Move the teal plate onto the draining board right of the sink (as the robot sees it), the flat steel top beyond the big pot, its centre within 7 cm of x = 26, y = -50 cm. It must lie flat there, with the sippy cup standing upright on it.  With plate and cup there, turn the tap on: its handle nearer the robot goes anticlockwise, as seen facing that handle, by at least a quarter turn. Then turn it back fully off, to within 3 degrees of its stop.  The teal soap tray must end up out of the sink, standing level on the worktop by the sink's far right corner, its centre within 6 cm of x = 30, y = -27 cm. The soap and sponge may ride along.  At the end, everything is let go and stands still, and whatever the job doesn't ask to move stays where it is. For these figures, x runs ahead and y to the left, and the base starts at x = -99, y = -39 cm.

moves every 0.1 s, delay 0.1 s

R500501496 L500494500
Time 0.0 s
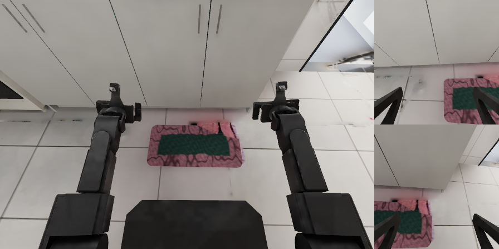C560 R577626352512554583599484497099e579602234 L436626352491553585599514502099e432603234

R499502494499500501500 L502488500498500499500
R499504486497500501500 L502473502497500499500
R500505480497500501500 L502458505498500500500
R500503484 L501457510
R502503483498500501500 L501455510502501499500
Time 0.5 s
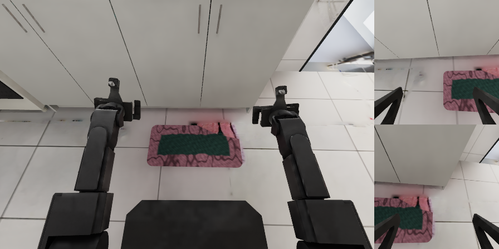C560 R576628348511557582599484498099e579603230 L437621351490561579599514502099e432603236

R504502482497501502500 L501458505498501499500
R505503478497501502500 L499449508500500499500
R505502485 L499458509
R505501485498500500500 L498461507502500500500
R505501483498500500500 L499463503497500500500
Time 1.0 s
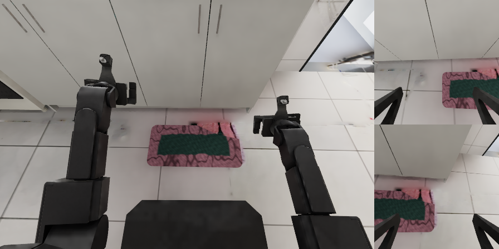C560 R576631339510561579599487498099e579603223 L438606353491566575599512501099e430601244

R506503478497500501500 L499450507499500499500
R506504484 L500457509503500499500
R506500486499501500500 L499462506502500500500
R505500484498501500500 L499464502497500500500
R505504477497501501500 L499451507499500499500
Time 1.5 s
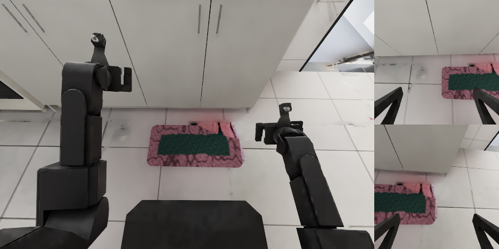C560 R576633332509564577599488499099e580602217 L438593353491573568599511501099e429598253

R505503485 L499458508
R506501486498500500500 L500464505501500500500
R505501484498500501500 L500465501497500499500
R506503478497501501500 L500452507499501499500e366387546
R505504483 L484462502499501512500e390399534
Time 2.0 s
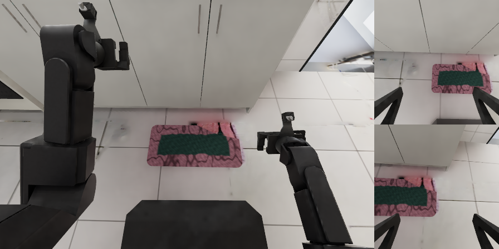C560 R577636323508567573599490499099e581601210 L441576355499577564600501501099e419587266

R504501486498500501500 L490468499497501508500e436409529
R504500484498500501500 L510470499495504502500
R506503478497500500500 L508457503497503503500
R505503484 L501465503e485442517
R505502486498501500500 L498469502500501503500
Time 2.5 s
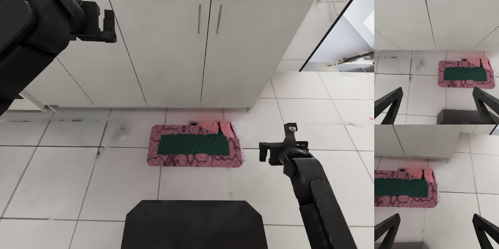C560 R577638314507571570600491500099e581599202 L438559357493580559600507502099e388545282

R505501484498501501500 L504474498495502500500
R504504477497500501500 L503459503497501501500
R505503483 L496464505e496450506
R505501486498500501500 L496472504499499502500
R504501485498501501500 L498475501494500500500
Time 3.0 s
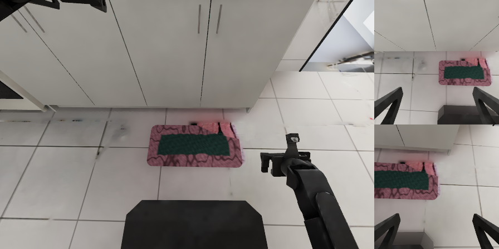C560 R577641306505574567600493500099e582596196 L439544356495584555600507500099e385520286

R505503479497501500500 L499460506496499500500
R504503484 L496467507e502457500
R504502486498500501500 L496473505498499501500
R504501484498500501500 L497474502494499500500
R506504477496500500500 L497461506496498500500
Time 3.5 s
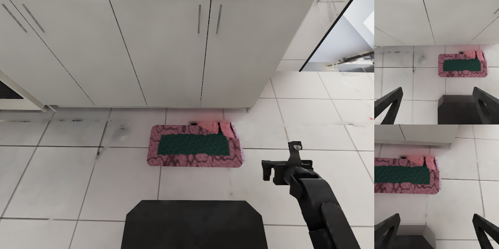C560 R578643299504577564600495500099e582594190 L439532356496589546600505499099e386503287

R505503484 L498466507
R504501487498500500500 L502471506498500500500
R504500485498500501500 L504473504494500500500e514460497
R505503478497501501500 L501457508497499501500
R506503484 L502464508
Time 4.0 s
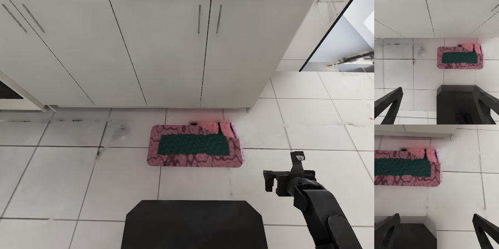C560 R578646290503580560600496500099e582591184 L439517357497592538600504499099e390485284

R504502486498500500500 L501474506498499500500
R504502485498500501500 L502474504494499500500e519461493
R505504478497500501500 L501456507497498501500
R505502484 L501462507
R504501486498500500500 L500472506498498500500
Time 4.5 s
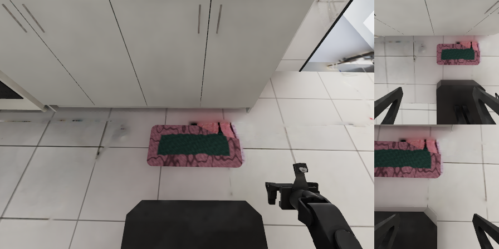C560 R579649281502583556600498500099e583587178 L439501358497594534600503499099e398467280

R504501486498500501500 L500473504494500500500e529462490
R505504479497500501500 L499457507497498501500
R506503484 L499460507502497502500
R505502487498501500500 L498469506499497500500
R504502489498501500500 L499471504495499500500
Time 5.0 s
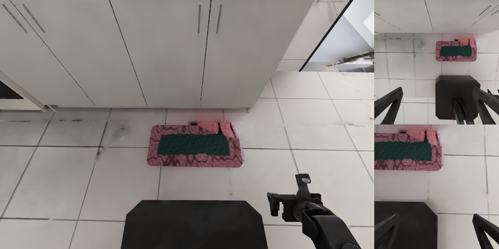C560 R579651273501585553600499500099e583584174 L440488359500597526600501498099e409452276

R504520484497500501500 L497473507497497503500
R503502489 L498461505502497503500
R505502490496501500500 L497481504e517484497
R502488498e501492497 L497484502e511488498
R502505499 L499487503501498501500
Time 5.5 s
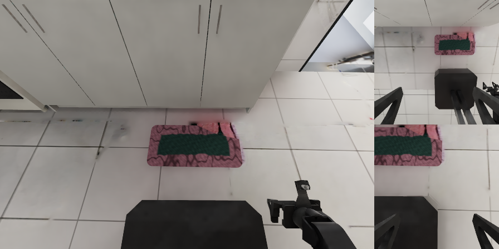C560 R579654269500586550600500500099e583582172 L439481360500598520600501499099e422443274

R503511500 L504491501500500500500
R503513495 L504495502
R501502498e499489506 L504494502498501501500e502487505
R499493504e499488506 L504493501e500486505
R499491502e499486506 L504491501e500484504
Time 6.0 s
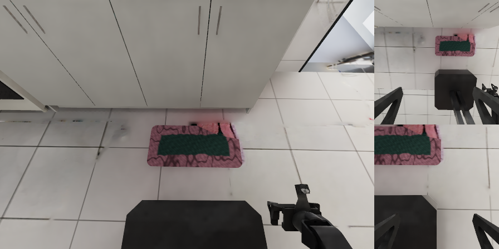C560 R581658267501586551600500499099e583582172 L439479360499598521600501501099e423442273

R497486500e499483503 L504490501e499484504
R497484501e499483502 L505489501e499483504
R497480501e500484500 L504485501e504483501
R497500499e499489506 L504490501498501500500e503485504
R497503500e498490507 L503492502e503485504
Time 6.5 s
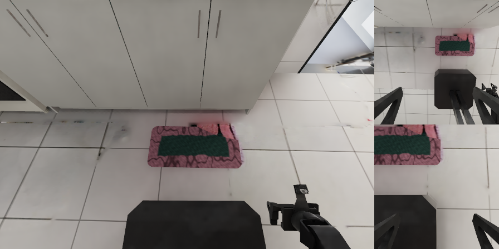C560 R585665260501586551600500499099e586587166 L444484354499598520600501500099e427447267

R498504497497500501500e498490508 L503495501497500500500e502486505
R498495500e498488505 L502497501497500500500e501487506
R498491503e499488505 L502497502e500488506
R497489503e499487504 L503496501e499488505
R497488502e498487504 L503495501e499487505
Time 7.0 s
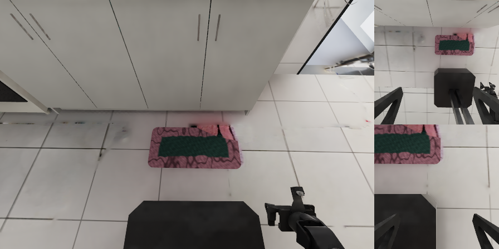C559 R582666266500586550600500500099e585585174 L439481359499598519600500502099e424444272

R496488502e498487503 L503495500e499487505
R497483502e499487500 L503489500e503486501
R498503501e498493508 L503496500497501500500e502489504
R497506501 L503498502
R497507498497500501500 L502500501497501500500
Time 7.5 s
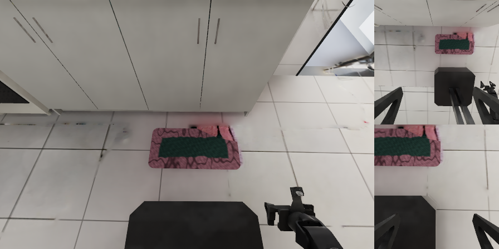C560 R587670262501586552600500499099e587587171 L445485357499598519600501500099e428446271

R496498500e498491506 L502500501497501500500
R496495501e498489506 L502499502e499490506
R496489502e498487504 L502495501e499488505
R496487502e498486503 L502494501e498487504
R496483502e499487500 L502488500e502486501
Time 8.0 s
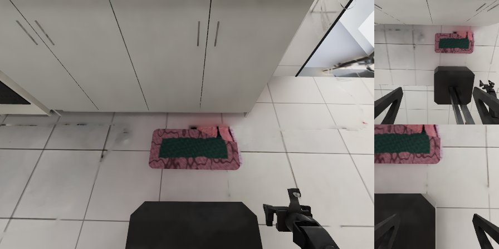C560 R583673265500587550600500501099e585588176 L439486358499599517600500502099e424446273

R496493502e498490504 L502494500e502488503
R496493502 L502494501
R496492501 L502492500
R496509502 L502502501497500500500
R496509502 L502502501497500500500
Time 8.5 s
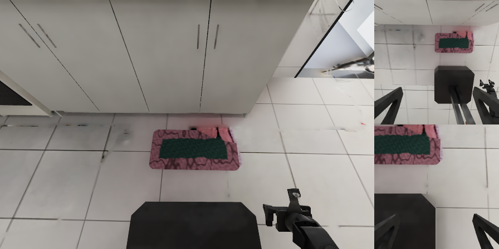C560 R584674264500586551600500501099e586588175 L441486357499599517600500501099e425446272

R495504499 L502501501
R494494501 L501499501
R494492501e497488504 L501498501
R494486501e497488501 L502492501
R494501502e497493509 L502500500496501500500
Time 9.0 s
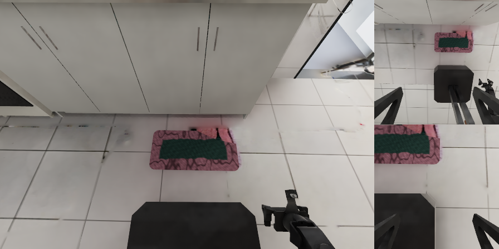C560 R584679264500587550600500500099e585590177 L441488358500599516600500501099e425447273

R494500503 L502500501497500500500
R494499500 L502500501
R494493501 L502498501
R494488501e497489500 L502493501e501489503
R494501501e496493508 L502500501497501501500e501490506
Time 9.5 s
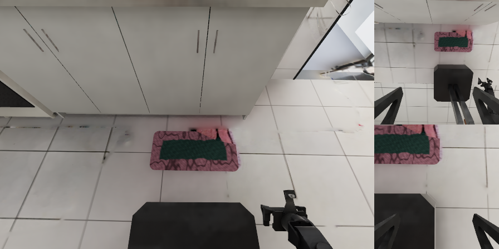C561 R586683265501587550600500498099e585593180 L445491363500599515600500499099e426450278

R494500502e496493508 L502500501497501501500
R493498500 L502500501
R492488500 L502494500
R492500502e496495507 L502501500
R492499501e496493507 L502500500e500491505
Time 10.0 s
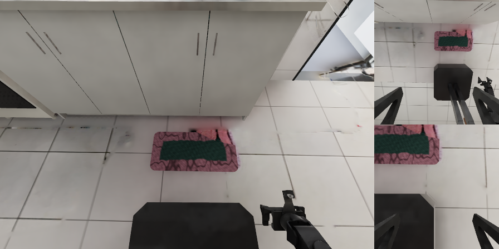C560 R583683263501587550600499500099e584591179 L441489358500599514600500501099e423447274

R493498500e496492506 L502499500
R494491501e496490502 L502495500497501500500e501489503
R493496502e495492506 L502499500497501500500e501490505
R493495503 L501497501
R493492501 L501495501
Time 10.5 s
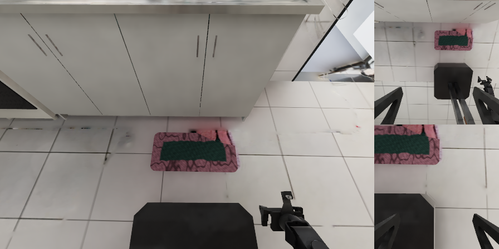C559 R585687262501586550600499500099e585592179 L441491356500599513600500501099e424448272

R492497501 L501501501
R492497501 L501500501
R492497501 L501500501
R492502502e495496508 L501503501497500500500
R492498501 L501499501
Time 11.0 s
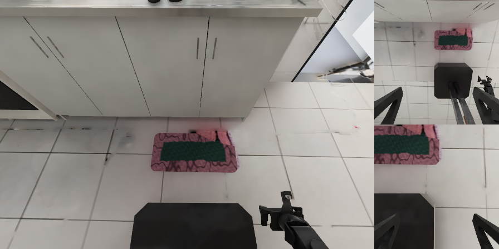C560 R585686261501586550600499500099e585591179 L442490356500599513600500501099e425447272

R491503501 L501502501
R490498501 L501499500
R490496501 L501498500
R490502502e495496508 L501501500
R490500502 L501499500
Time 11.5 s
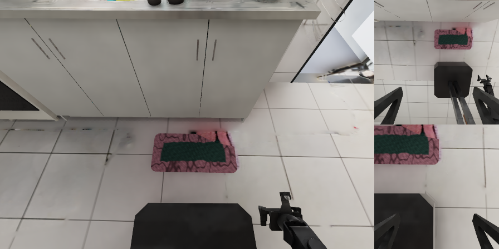C561 R587690262501587550600499500099e588594182 L444492357500599512600500501099e427448274

R491496502e495494505 L501497500
R494500502e495494509 L501500500497500500500
R494496502 L501498500497500500500
R493499501 L501503500497501500500
R492494501 L501500500
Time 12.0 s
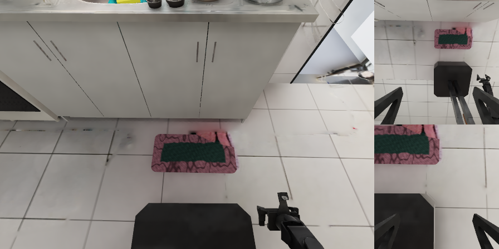C560 R585693262501587550600499500099e585595184 L442493358500599512600500501099e425449275

R492496502 L501503500
R492498501 L501504500
R492499503 L501506500
R492500502 L501506500
R492500502 L501507500
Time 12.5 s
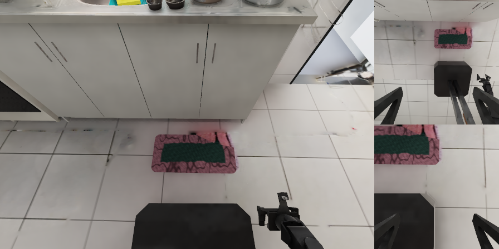C559 R585694263501587550600499499099e584596185 L443494360500599511600500500099e425450277

R492500502 L501506500
R492500502 L501504500
R494500502
R497499503
R499499503
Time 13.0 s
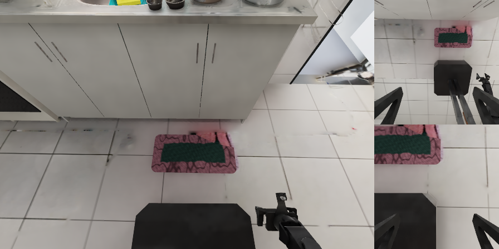C559 R583695263500587550600500499099e583596185 L443496360500599510600500500099e425450278

R499499502
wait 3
B505498500
B509497500
B514496500
B518494500
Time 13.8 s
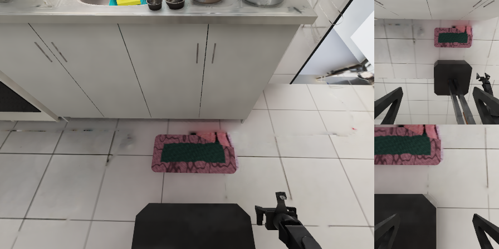C559 R583694264500587550600500499099e583596186 L443496360500600510600500500099e425450278

B520494500
B520493500
B520493500
B520493500
B520493500
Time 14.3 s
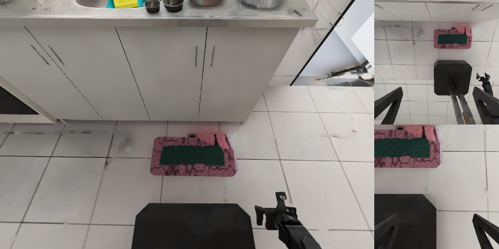C559 R583692263500587550600500500099e584594185 L442494358500600510600500500099e425448276

B520493500
B520493500
B520493500
B519494500
B519494500
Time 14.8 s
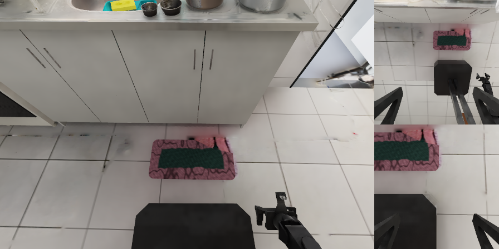C559 R583696266500587550600500499099e583597188 L443497362500600510600500499099e425451280

B519494500
B520493500
B520493500
B520493500
B520493500
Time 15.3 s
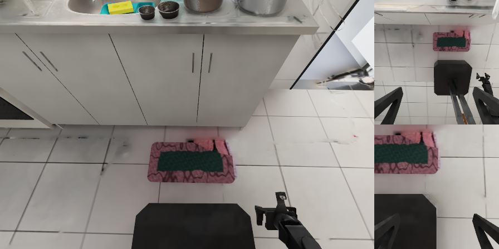C560 R582694269499587550600500501099e584596191 L440495362500600510600500502099e423450280

B520493500
B520493500
B520493500
B520493500
B519494500
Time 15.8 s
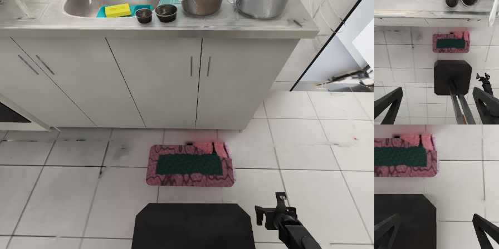C560 R582695264500587550600500500099e583596186 L441496359500600510600500500099e424450277

B519494500
B519494500
B519493500
B520493500
B520493500
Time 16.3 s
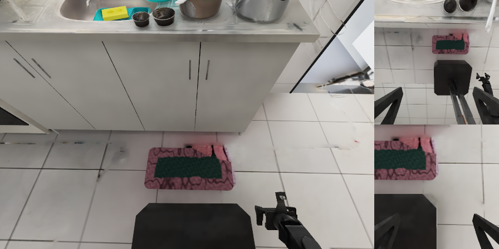C560 R583691265500587550600500500099e584592187 L442492360500600510600500501099e424446278

B520493500
B520493500
B520493500
B520493500
B520493500
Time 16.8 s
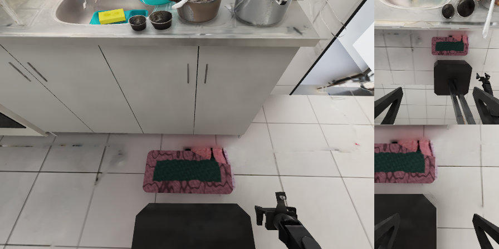C560 R586690262500587550600500500099e586592184 L444491357500600510600500501099e427446274

B520494500
B520494500
B520494500
B519493500
B519493500
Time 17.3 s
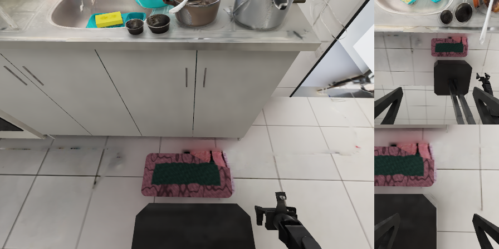C560 R584695265500587550600500500099e585596187 L443496360500600510600500501099e426450277

B519493500
B520493500
B520493500
B520493500
B520493500
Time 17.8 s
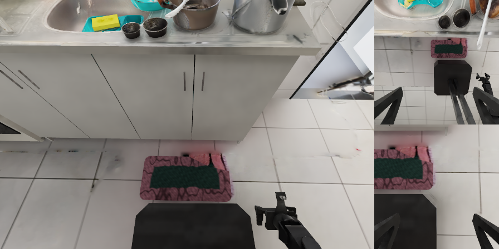C560 R582695265499587550600500501099e584596187 L440496358500600510600500502099e424450276

B520494500
B520494500
B520494500
B519493500
B519493500
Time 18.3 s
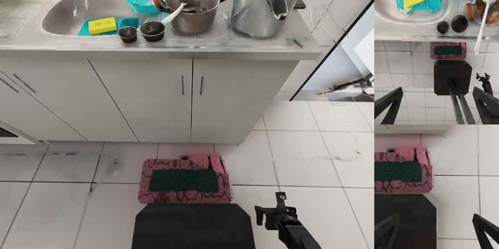C559 R584693264500587550600500499099e585594186 L444494360500600510600500500099e426449277

B519493500
B520493500
B520493500
B520493500
B520493500
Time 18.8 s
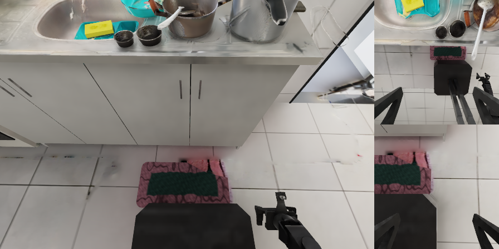C560 R580693265500587550600500500099e581594187 L438494360500600510600500501099e421448278

B520494500
B520494500
B520494500
B519493500
B519493500
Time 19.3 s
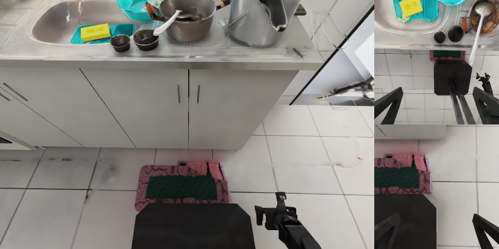C560 R582695263500587550600500499099e582596185 L442496359500600510600500500099e424450277

B519493500
B520493500
B520493500
B520493500
B520493500
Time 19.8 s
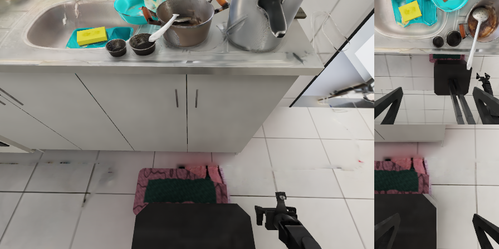C560 R585690263500587550600500499099e586592185 L444491358500600510600500500099e427446276

B520493500
B520494500
B520494500
B520494500
B519493500
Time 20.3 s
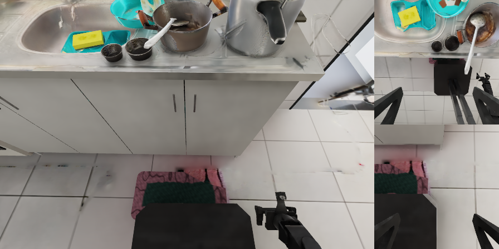C560 R582695260500587550600500499099e582597182 L441496356500600510600500500099e423451274

B519493500
B519493500
B520493500
B520493500
B520493500
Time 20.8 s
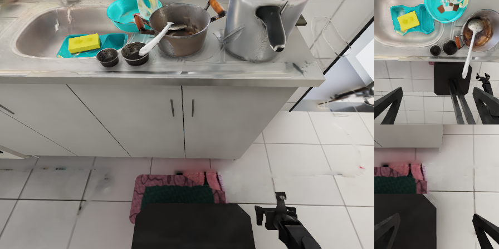C560 R584694265500587550600500500099e585596187 L442495359500600510600500501099e425450277

B520493500
B520494500
B520494500
B520494500
B519493500
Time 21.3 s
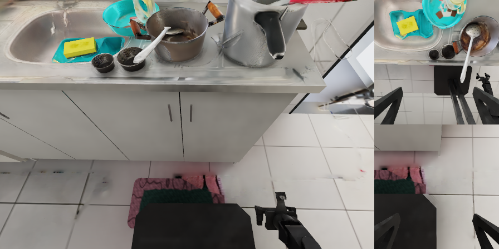C560 R584694263500587550600500499099e584595185 L444495360500600510600500499099e426450278

B519493500
B519493500
B519493500
B520493500
B520493500
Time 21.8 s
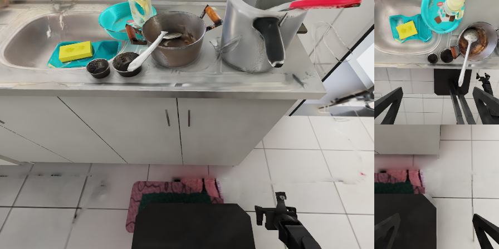C560 R583695261500587550600500499099e584597183 L443496357500600510600500500099e425451275

B520493500
B520494500
B520494500
B520494500
B520493500
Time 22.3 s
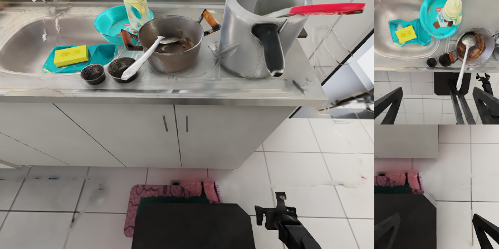C560 R585693260500587550600500500099e586595182 L444495355500600510600500501099e426449272

B520493500
B520493500
B519493500
B519493500
B519493500
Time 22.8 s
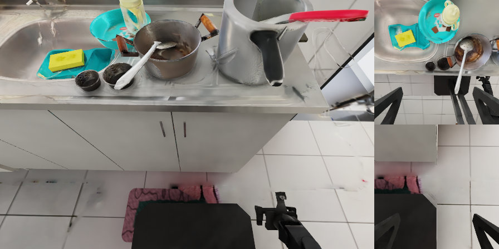C560 R587693260500587550600500499099e587595182 L447495357500600510600500500099e429449274

B519493500
B520494500
B520494500
B520494500
B520493500
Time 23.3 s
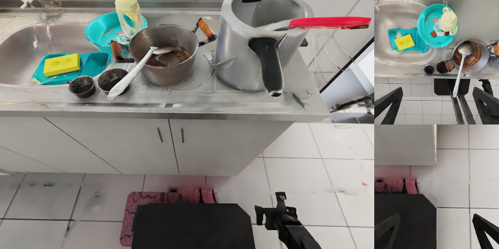C560 R582693263500587550600500500099e583595185 L441494357500600510600500501099e424449275

B520493500
B520493500
B520493500
B520493500
B519493500
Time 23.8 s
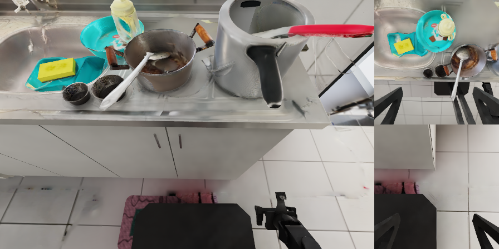C560 R585697266500587550600500500099e587598188 L444498360500600510600500501099e427452278

B519493500
B519493500
B520494500
B520494500
B520494500
